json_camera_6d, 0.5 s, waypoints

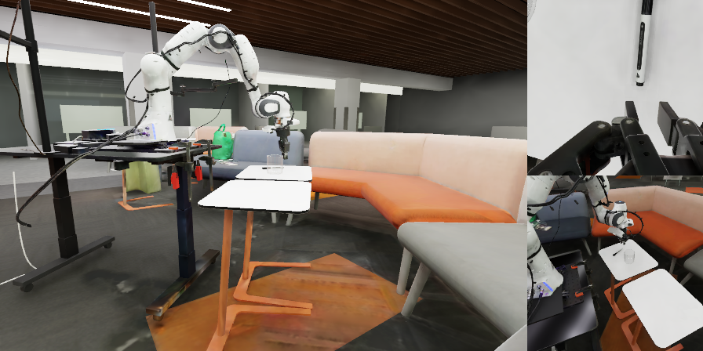R 116 -102 1577, 7 97 22, -23 -20 95, 26. Camera 256, 0 -98 -19
{"arm": {"position": [0.116, -0.102, 1.577], "rotation": [-0.970, 0.116, -0.213, -0.232, -0.195, 0.953], "gripper": 0.026}}

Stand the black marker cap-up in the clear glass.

{"arm": {"position": [0.038, -0.100, 1.561], "rotation": [-0.921, 0.360, -0.149, -0.225, -0.181, 0.957], "gripper": 0.026}}
